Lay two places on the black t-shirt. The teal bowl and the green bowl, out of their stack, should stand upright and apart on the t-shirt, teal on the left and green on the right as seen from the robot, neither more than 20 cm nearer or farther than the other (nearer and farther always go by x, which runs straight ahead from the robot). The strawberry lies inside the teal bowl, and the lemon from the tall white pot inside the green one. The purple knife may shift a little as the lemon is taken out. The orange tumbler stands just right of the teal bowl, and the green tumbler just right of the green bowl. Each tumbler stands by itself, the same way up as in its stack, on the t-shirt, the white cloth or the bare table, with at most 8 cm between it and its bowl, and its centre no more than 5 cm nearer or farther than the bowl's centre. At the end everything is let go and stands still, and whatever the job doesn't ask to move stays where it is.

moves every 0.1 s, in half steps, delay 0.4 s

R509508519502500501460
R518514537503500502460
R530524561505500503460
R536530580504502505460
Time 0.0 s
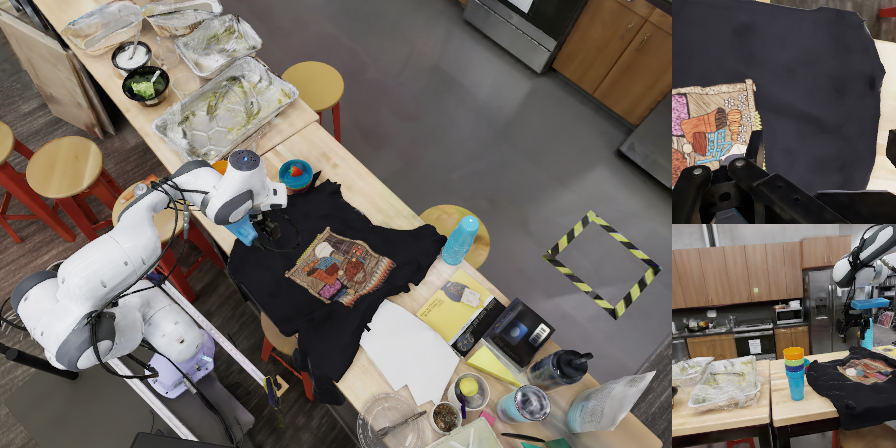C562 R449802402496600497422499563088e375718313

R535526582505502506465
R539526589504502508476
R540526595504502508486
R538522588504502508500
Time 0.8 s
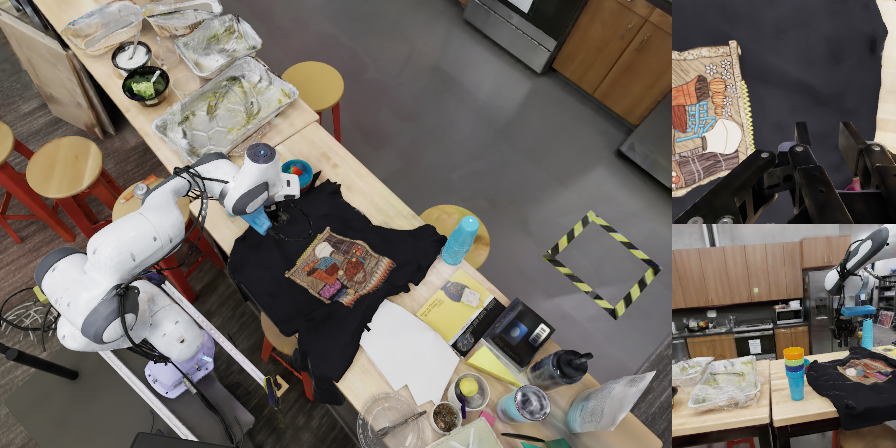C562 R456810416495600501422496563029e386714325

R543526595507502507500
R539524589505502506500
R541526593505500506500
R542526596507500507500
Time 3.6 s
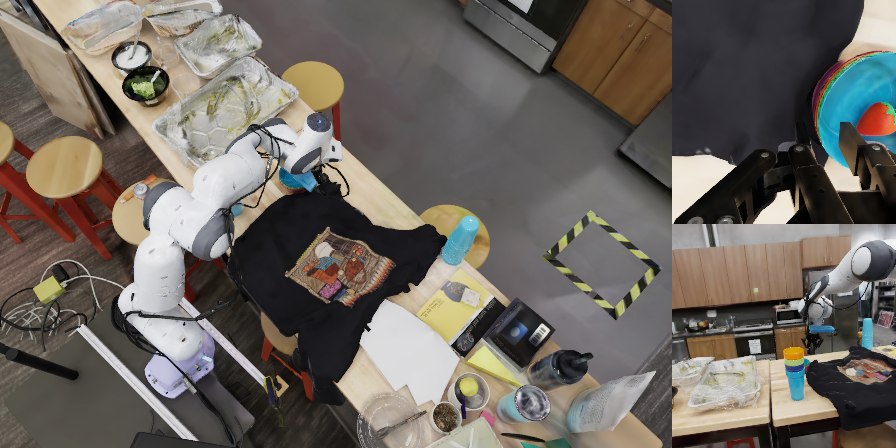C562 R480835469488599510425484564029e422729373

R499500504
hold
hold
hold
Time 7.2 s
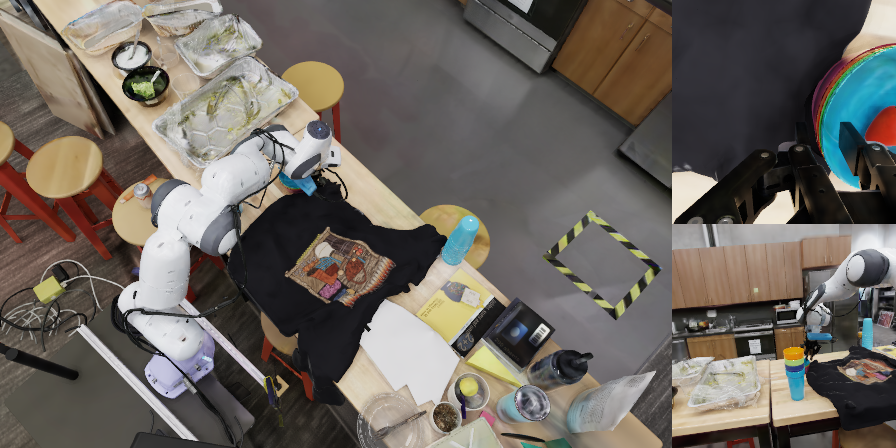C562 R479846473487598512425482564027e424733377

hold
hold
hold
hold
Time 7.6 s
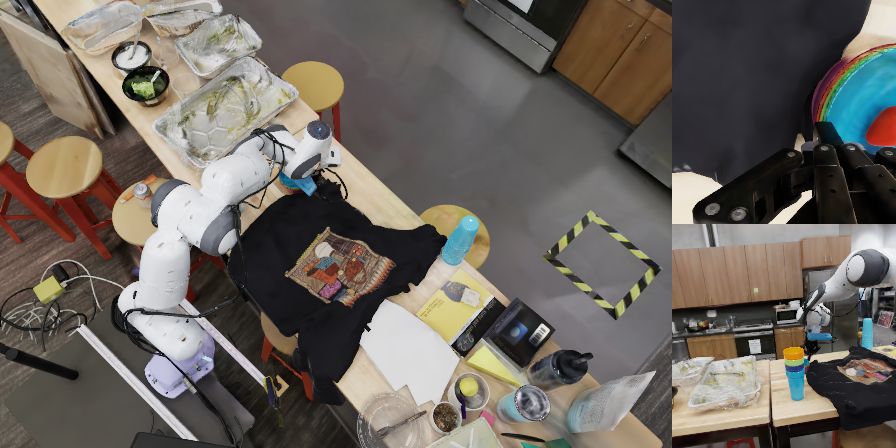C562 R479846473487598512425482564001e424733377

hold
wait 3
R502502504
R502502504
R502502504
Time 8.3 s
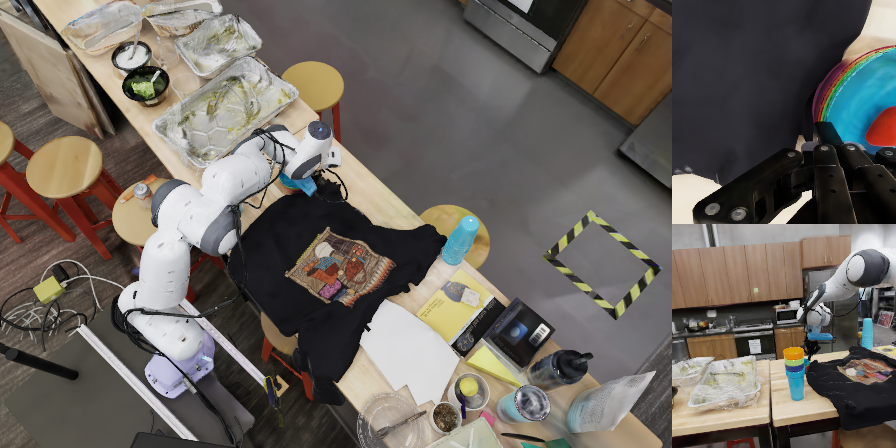C562 R479846472486598512426482564001e424733377

hold
hold
hold
R500486500
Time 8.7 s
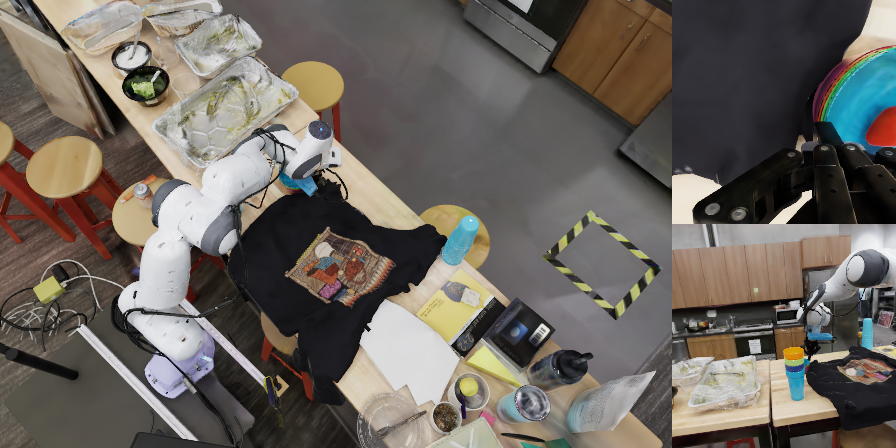C562 R479846473486598511426482564001e425733377

R500470500
R500450500
R498432499
R499414492
R496402485
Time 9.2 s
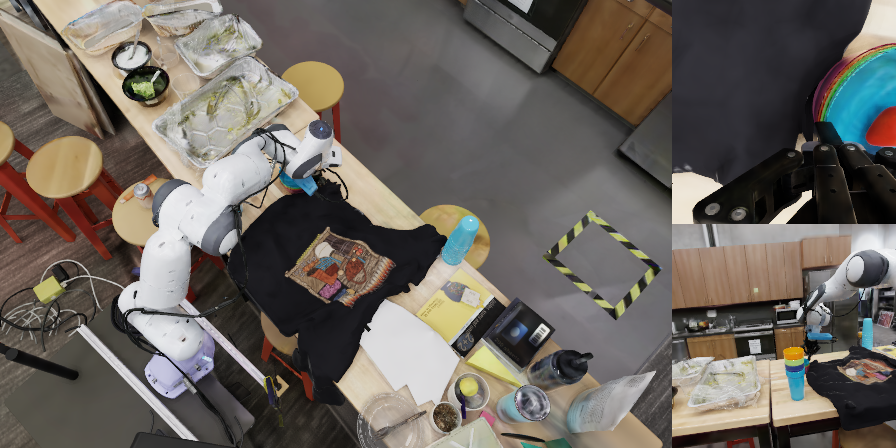C562 R480846473486598511426482564001e425733377

R499418453
R503440424
R503464414
R500482397
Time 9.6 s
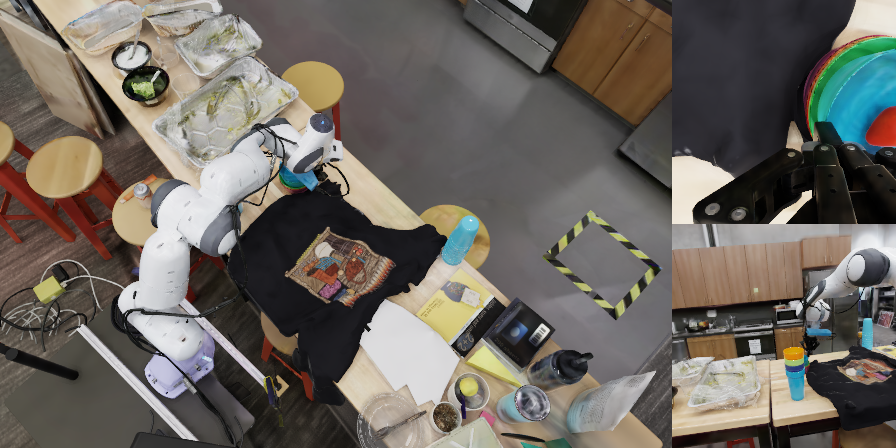C562 R480839474485598512425481563001e424732376

R496490389
R493490397
R492492394
R493492392
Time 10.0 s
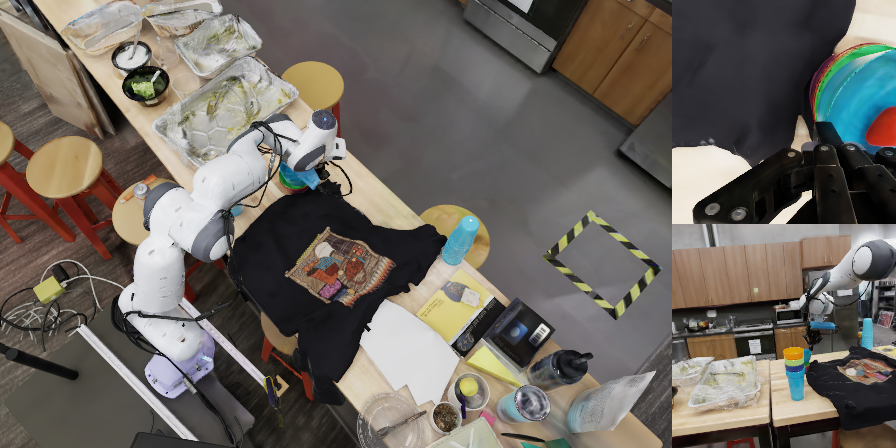C562 R482831468485598512426481564001e422728371

R492494401505500496498
R491516410505500496498
R489532423506500495498
R488544435505502496498
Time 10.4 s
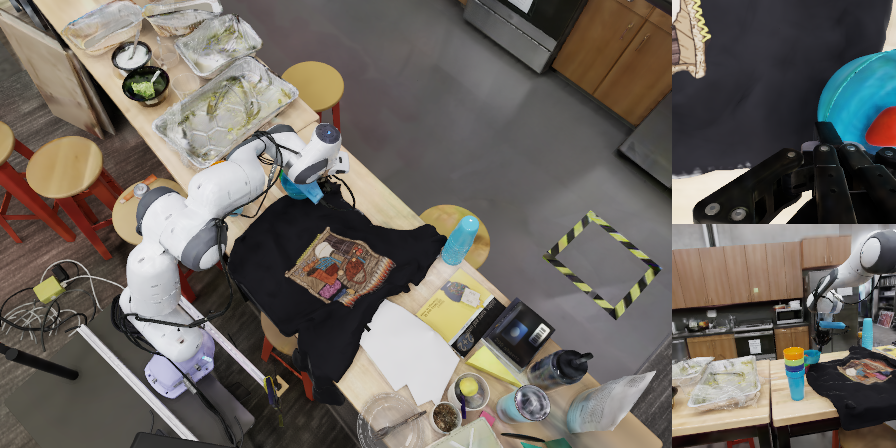C562 R484831454485598509426482564001e420724365

R486532454505502496498
R488530469505502496498
R488526482507502497498
R489526487507502497498
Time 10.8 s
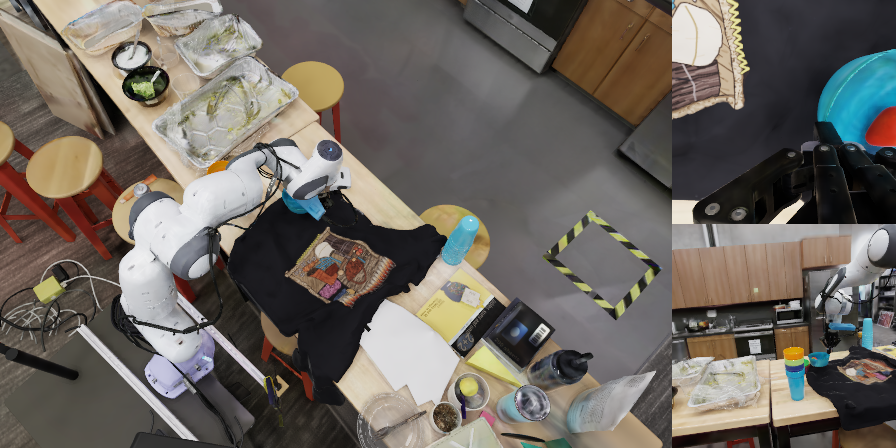C562 R485834443485598509425482564001e418722360

R493526490505502496498
R496524492505502496498
R496522495505500496498
R496520495505500496498
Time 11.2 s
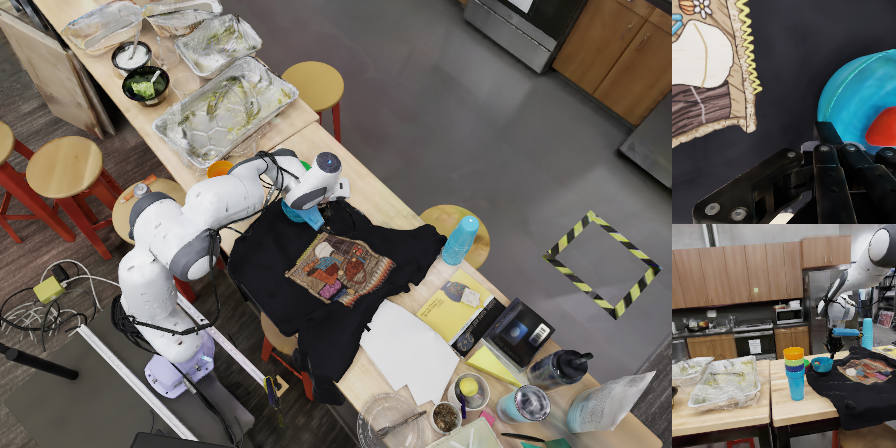C562 R485840439484598510425482564001e418721359

R496520495
R496520495
R496514495
R496508495
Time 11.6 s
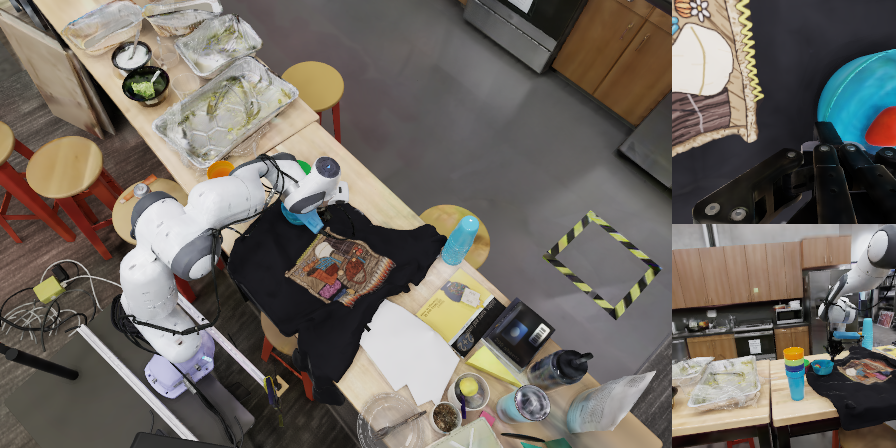C562 R484844438485598510425482564001e419722360

R498502496
R497500498
R496498495
R495496494
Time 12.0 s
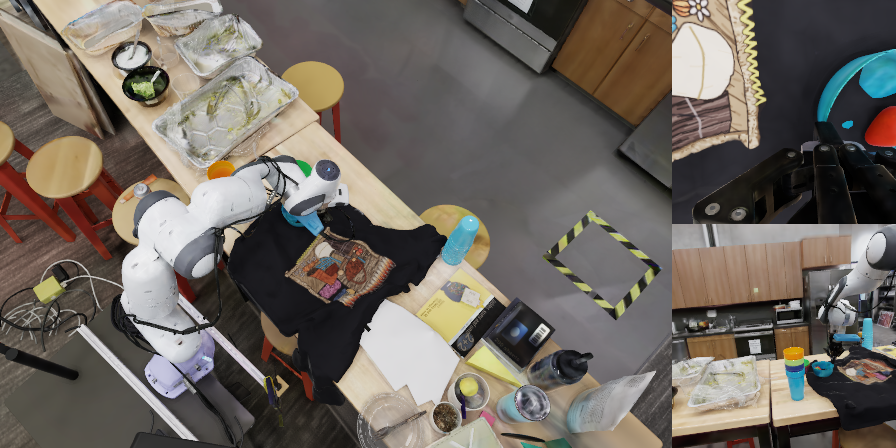C562 R484847438485598510425482564001e419723361

R495496494
R493496495
R495496497
R496496499
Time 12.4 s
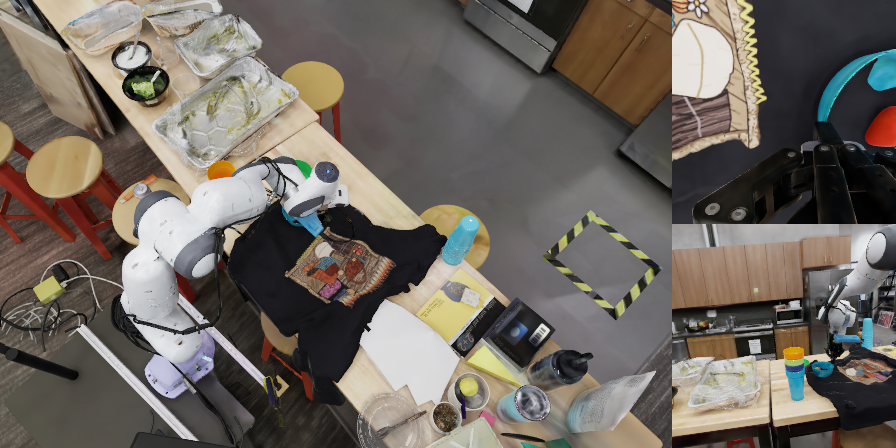C562 R485847438486598512425482564001e419723361

hold
hold
hold
hold
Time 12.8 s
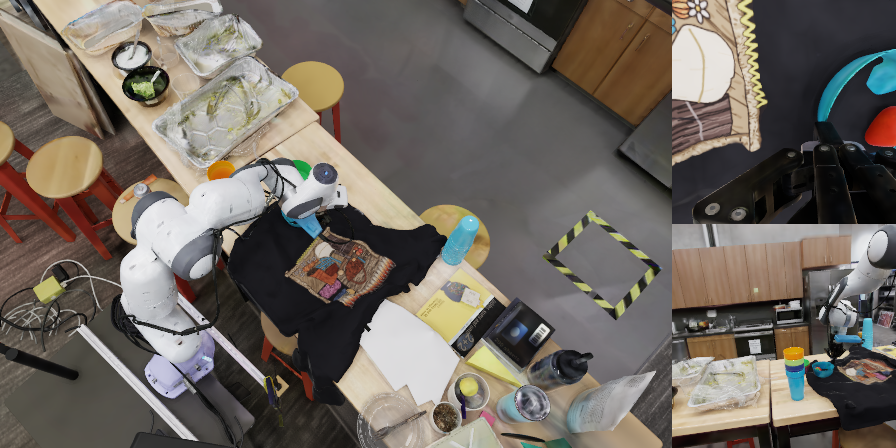C562 R484847437486598512425482564001e419722360

hold
R502500501500500500528
R502500501500500500528
R502500501500500500525
R502500501500500500515
R502500501500500500505
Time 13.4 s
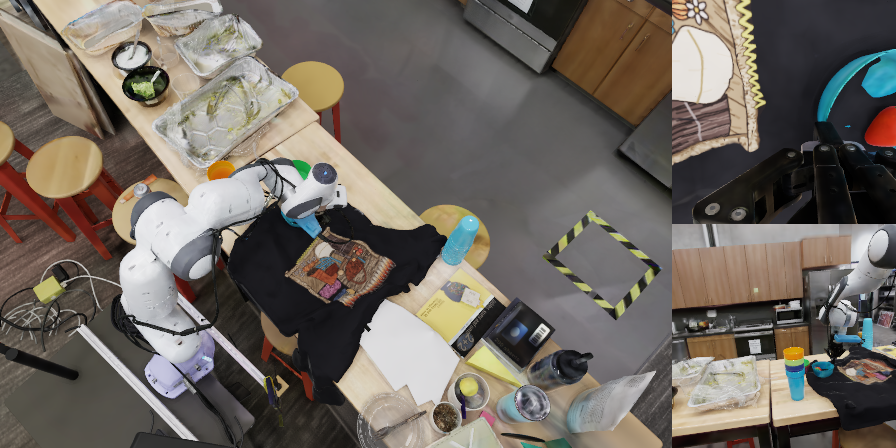C562 R484847437486598512425482564003e418722360

hold
hold
hold
hold
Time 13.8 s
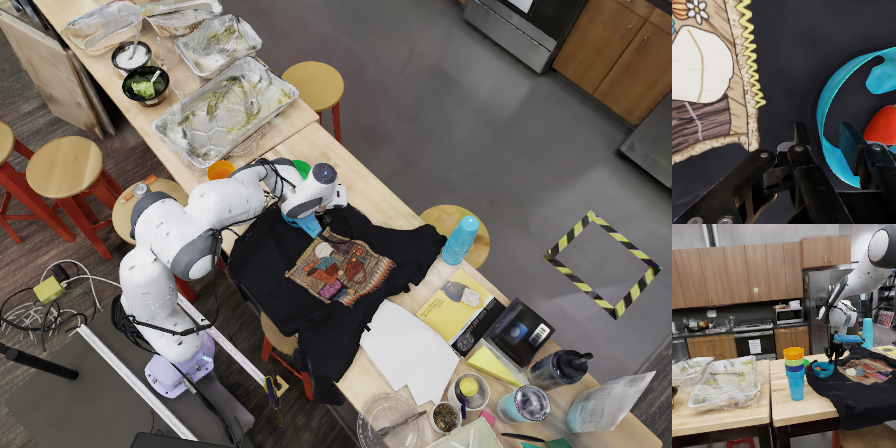C562 R484847437486598512425482564029e418722360

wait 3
R504476498
R508452496
R505442521
R499440546
R494454553
R490474569494502501500
R487490580493502503500
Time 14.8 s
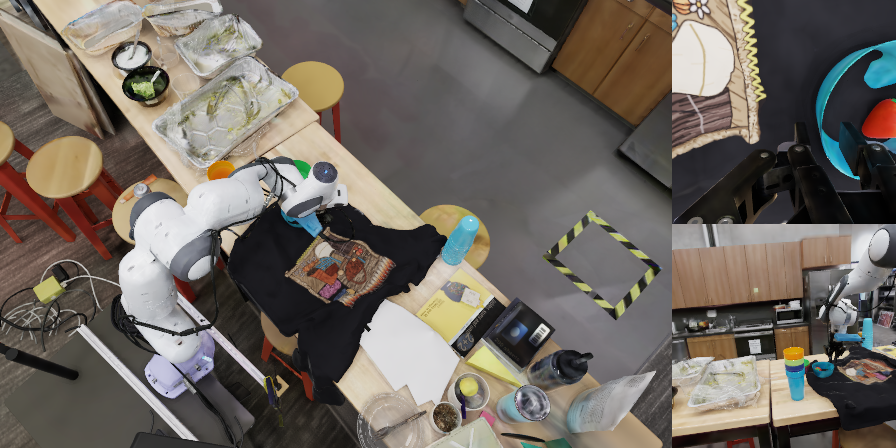C562 R485844438487598513425482564029e418721359

R490502583492502501500
R494510591492502501500
R496512595490502500500
R498512592490502500500
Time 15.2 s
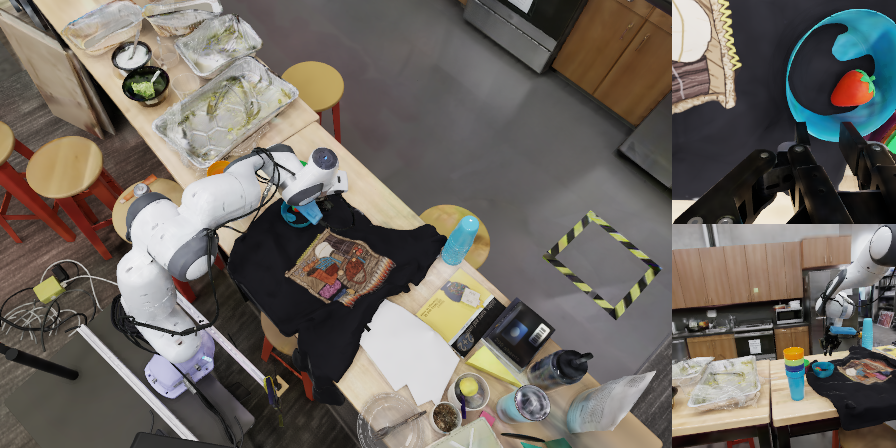C562 R484835446487598516425480563029e417721359

R500526583490502500500
R501538572490502500500
R501546557491502499500
R504542540491502499500
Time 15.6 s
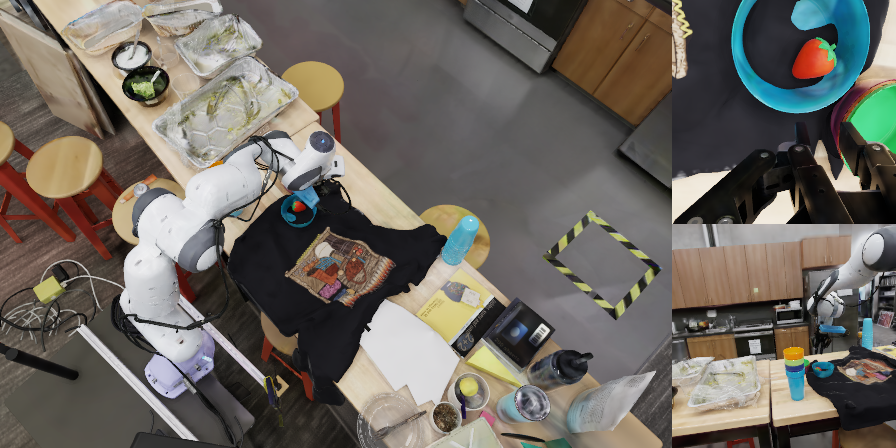C562 R481834459486598516425479563029e419724365

R504542525490502497500
R506540516492502497500
R505538511492502497500
R503536510493502495500
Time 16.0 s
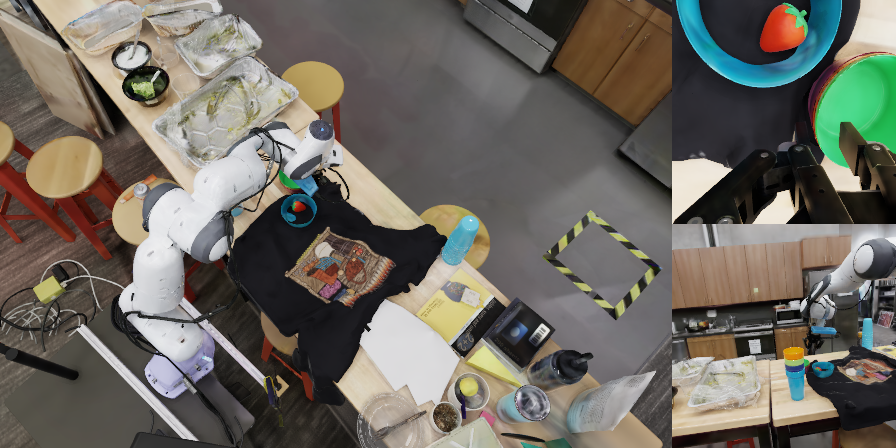C562 R480837470485598516425478563029e422728371

R503536510493502495500
R502534511495502494500
R502534511495502494500
R502534511495502494500
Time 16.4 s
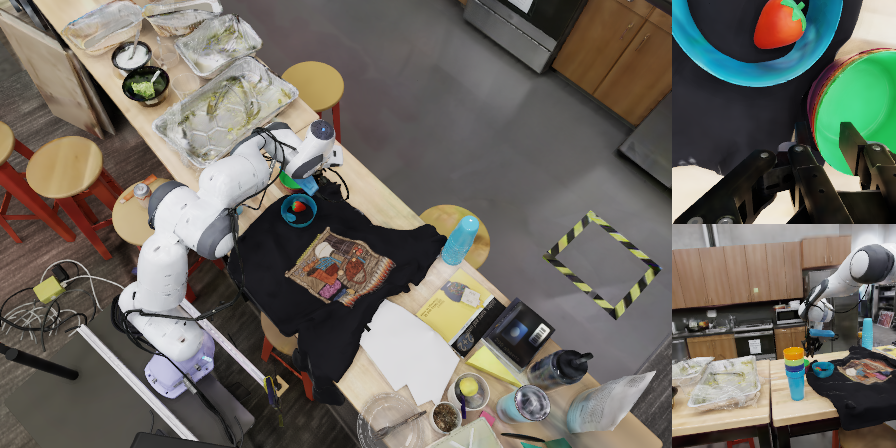C562 R479841471484598514425479563029e424731374

R504530508495502494500
R504524505495502494500
R504518505493502495500
R504516505493502495500
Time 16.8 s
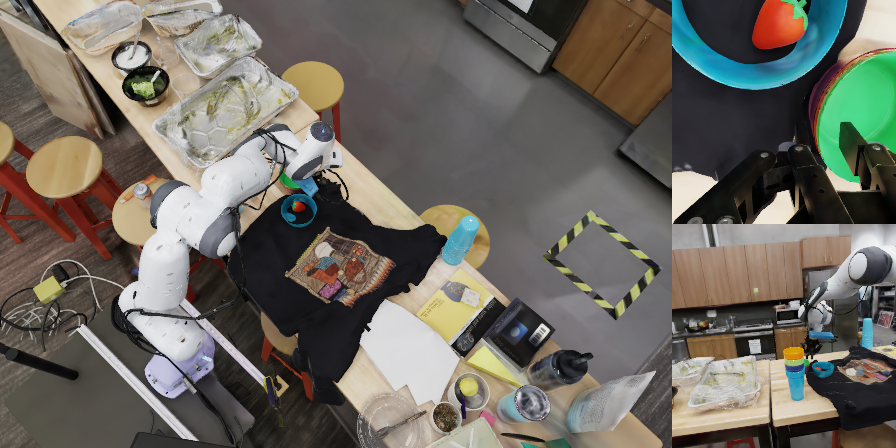C562 R479844472484598514425479563029e425732375

R504514505493502495500
R504514505493502495500
R504514505495502497500
R505510503
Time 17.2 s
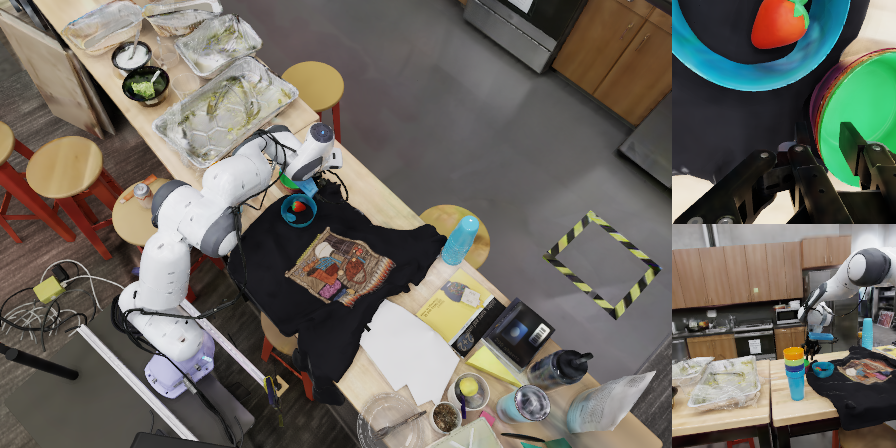C562 R479845472484598514425479563029e425732376

R506506502
R506502499
R504498498
hold
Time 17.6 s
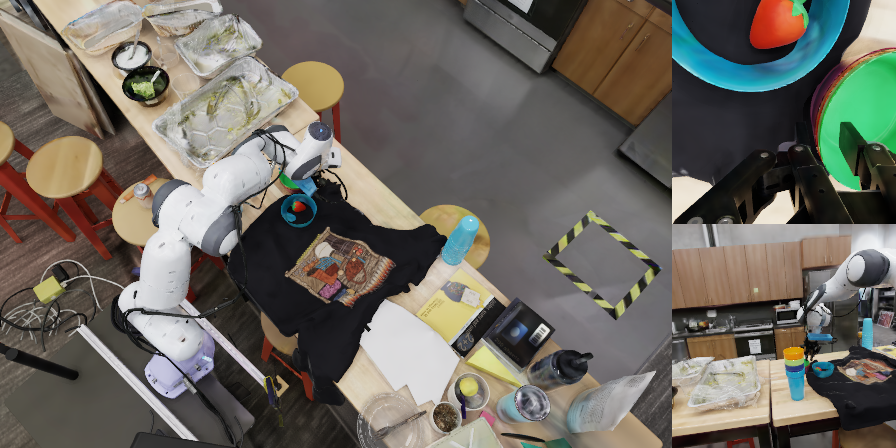C562 R479847473485598512425481564029e425733377

hold
hold
hold
hold
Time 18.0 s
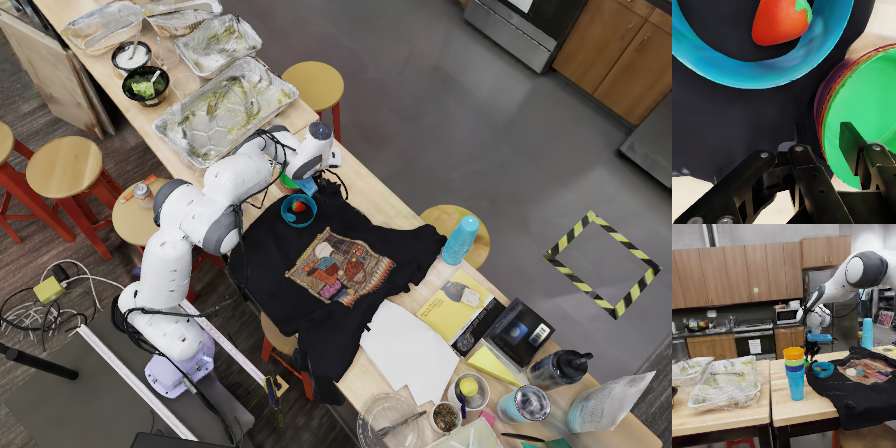C562 R480847473486598511426482564029e425734378

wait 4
R500498497500500500471
R500498497500500500471
R500498497500500500474
R498498499500500500485
R498498499500500500495
hold
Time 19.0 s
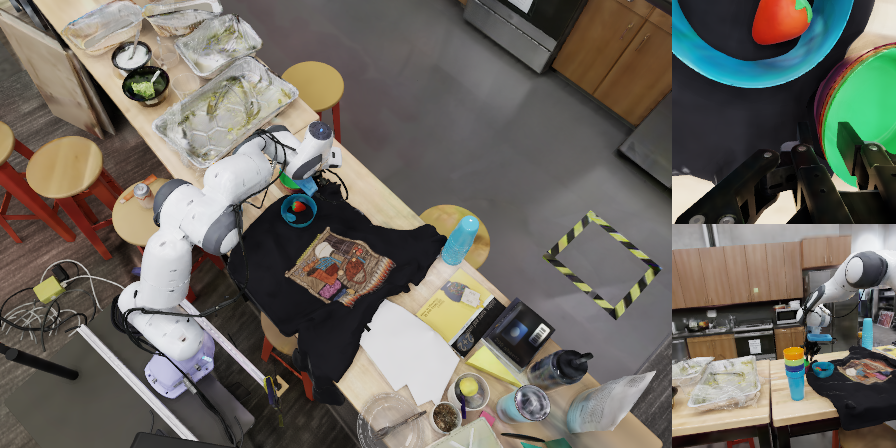C562 R480847473486598511426482564020e425734378

hold
hold
hold
hold
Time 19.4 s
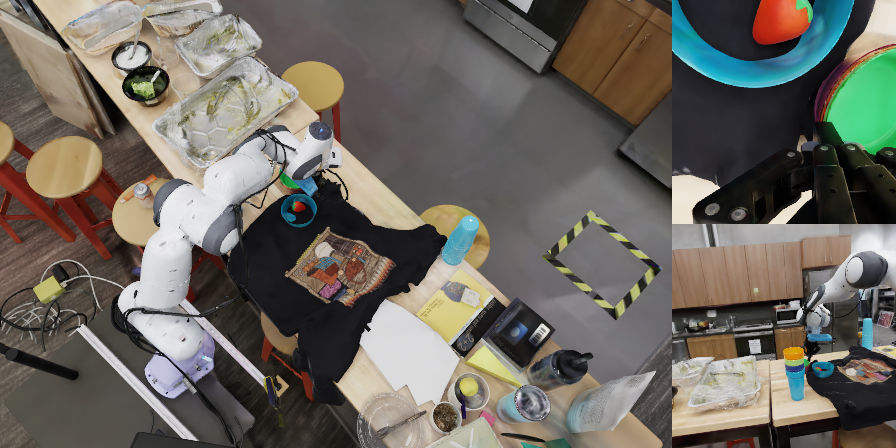C562 R480847473486598512426482564002e425733377

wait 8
R500484500
R500466500
R498446499
R497430498
R499412494
R502402494
R523422472
R540448450
R550476440
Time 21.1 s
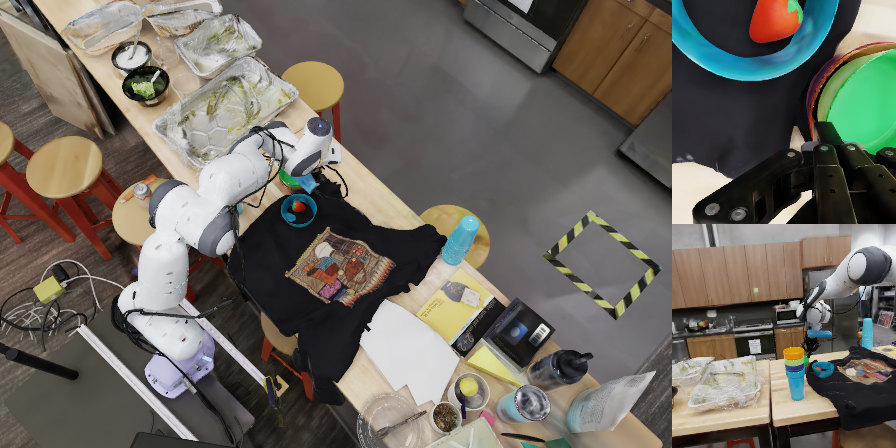C562 R479840473487598513426482564002e423731375

R556496429
R556504422
R550504423500494503498
R550502420500494503498
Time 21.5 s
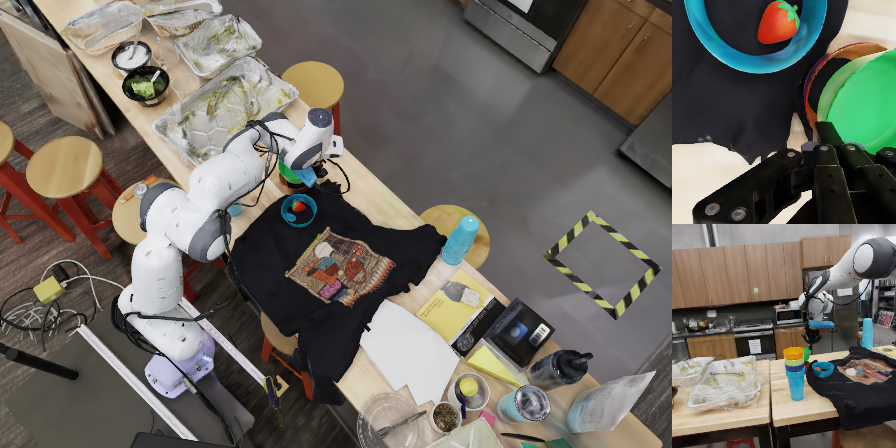C562 R482828469487598513426482565002e421727371

R547498420500494503498
R545496424502494504498
R545496424502496504498
R547496423502496504498
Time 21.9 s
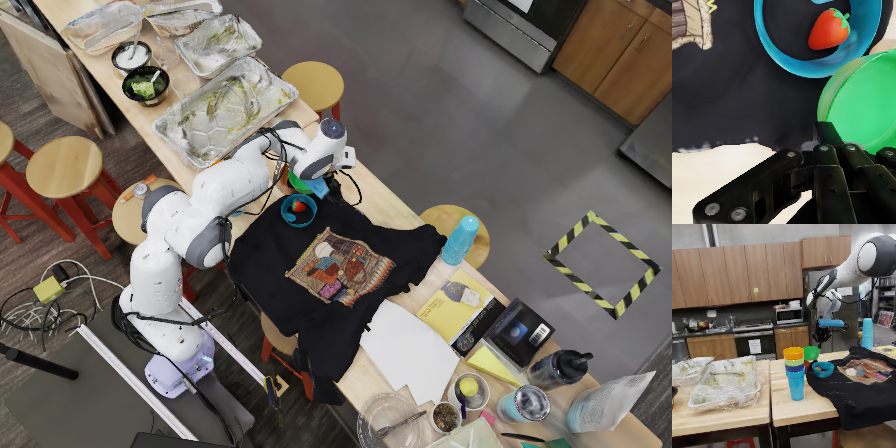C562 R491828458488599512427483566002e422726367

R545496427502496504498
R545498427502496504498
R547498428504494505498
R546498429504494505498
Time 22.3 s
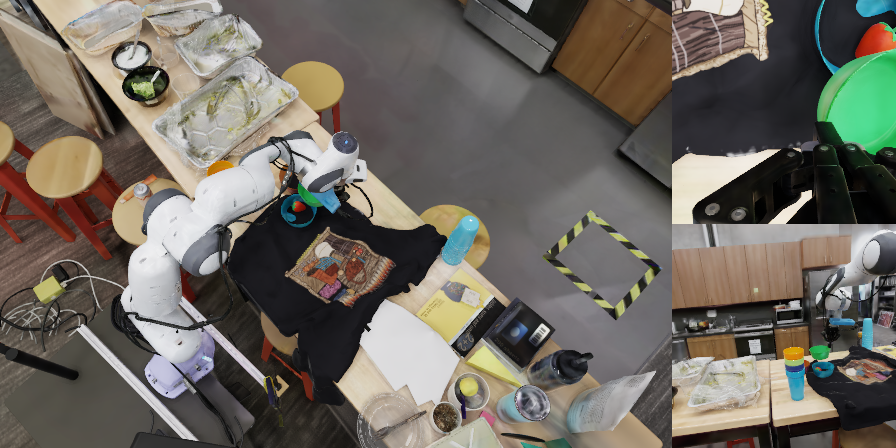C562 R500828446488599511426484566002e423725363

R547498430504496505498
R547496430505496503498
R546496435505496503498
R548496433507496505498
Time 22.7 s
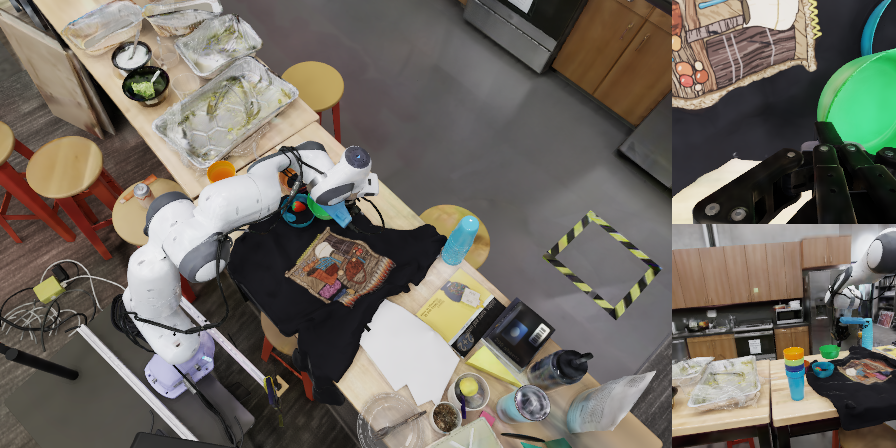C562 R507828436488599510426485566002e424724361

R549496432505496506498
R549496434505496506498
R553496437507496505498
R557498440507496505498
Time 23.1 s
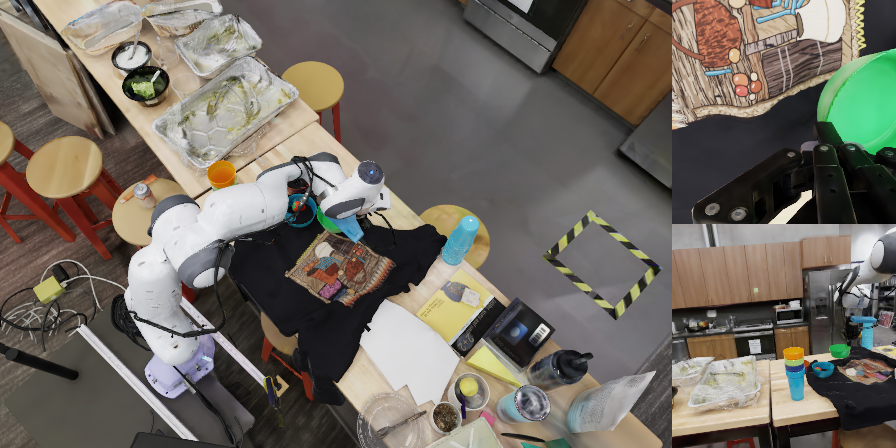C562 R516829422489599510426485566002e426724358

R557500445507496505498
R556524452507496505498
R554546462507496505498
R550562472507496505498
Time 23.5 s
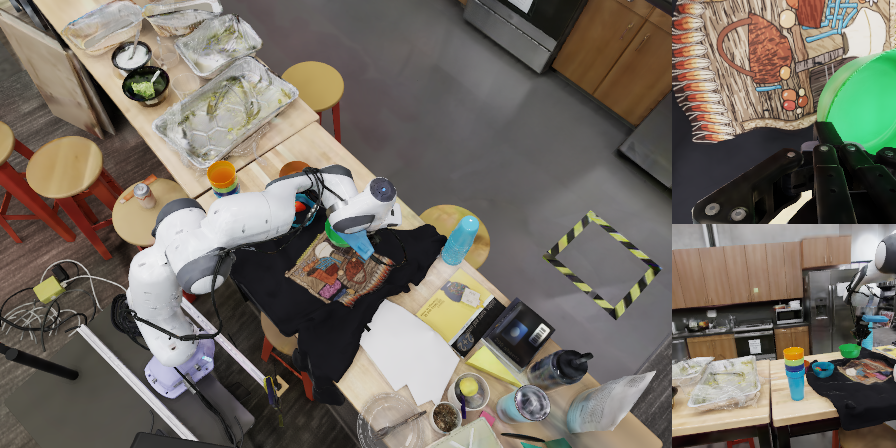C562 R522829409488599509426485566002e428724355

R543552489507496505498
R537552504506496502498
R532548513507496500498
R529546518507496500498
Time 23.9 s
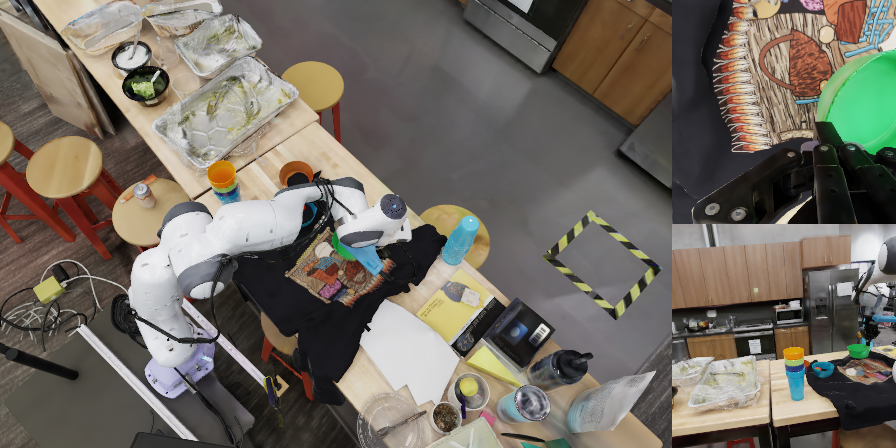C562 R528831399488599509426484566002e430725353

R526544519507498500498
R524538517507498500498
R524534517508498499498
R523530516508498499498
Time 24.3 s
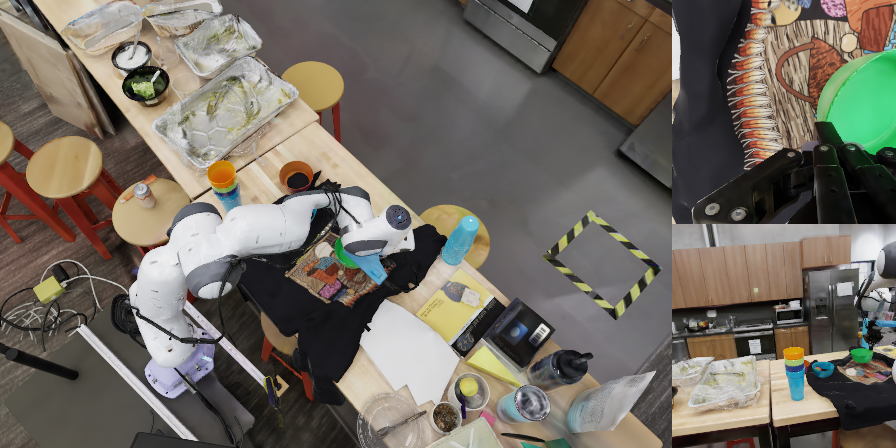C562 R530837396486599509426484566002e434727354

R521528515508498499498
R520530514508498499498
R520528514507498500498
R517524514507498500498
